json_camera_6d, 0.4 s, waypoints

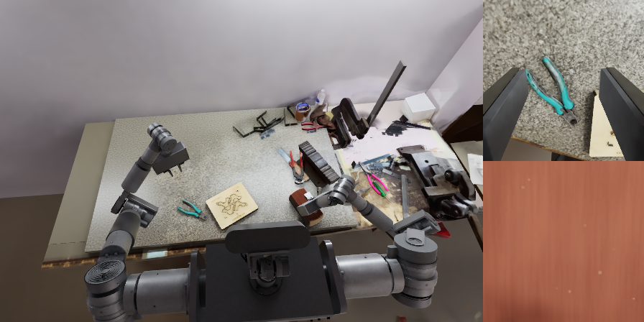R 308 212 1268, -15 25 96, 88 -42 24, 77. L -295 48 1201, 3 53 85, 85 -46 25, 37. Camera 1246, -2 -53 -85
{"right": {"position": [0.308, 0.212, 1.268], "rotation": [-0.458, -0.875, 0.155, 0.876, -0.416, 0.244], "gripper": 0.077}, "left": {"position": [-0.295, 0.048, 1.201], "rotation": [-0.520, -0.717, 0.463, 0.853, -0.457, 0.251], "gripper": 0.037}}

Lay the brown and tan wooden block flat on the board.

{"right": {"position": [0.307, 0.210, 1.265], "rotation": [-0.456, -0.876, 0.155, 0.877, -0.414, 0.243], "gripper": 0.036}, "left": {"position": [-0.295, 0.048, 1.201], "rotation": [-0.520, -0.717, 0.463, 0.853, -0.457, 0.250], "gripper": 0.035}}
